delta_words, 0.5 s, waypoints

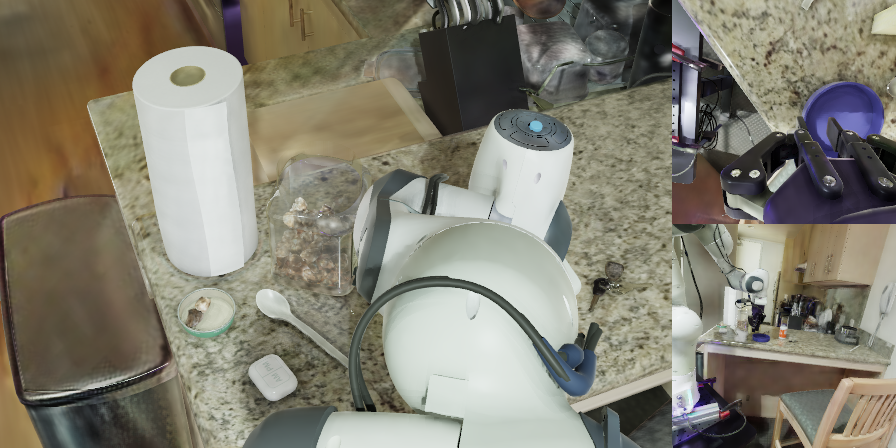R 157 835 644, -5 100 6, 22 -5 98, 27. Camera 907, 0 70 71, 100 0 0

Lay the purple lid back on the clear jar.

R right 11 down 2 near 7 tipnear 3 tipright 3 open 1
